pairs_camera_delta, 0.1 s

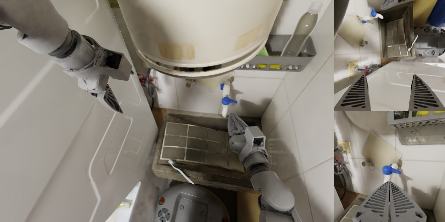R 268 21 713, -6 -65 76, 99 -11 -2, 0. L -131 -61 538, 23 25 94, -22 96 -20, 119. Camera 978, -14 -55 -83

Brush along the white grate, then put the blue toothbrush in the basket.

R: position x=-24 y=+66 z=+7 rotation rx=+2.3 ry=-4.2 rz=-3.7 grip=+15 | L: grip=-1
